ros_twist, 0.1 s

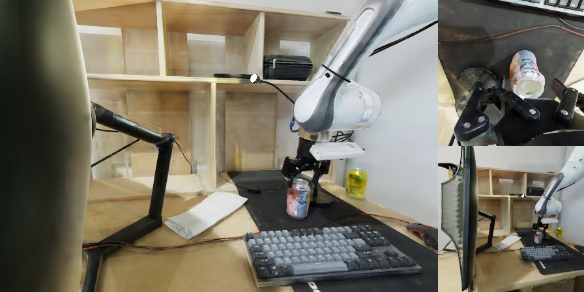R 649 17 111, 23 0 -97, -3 100 0, 88. Camera 129 380 339, 97 -17 -16, -17 -99 0

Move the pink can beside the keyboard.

twist: {linear: {x: 0.000, y: 0.000, z: 0.000}, angular: {x: 0.00, y: -0.04, z: 0.00}}
gripper: {position: 0.083}
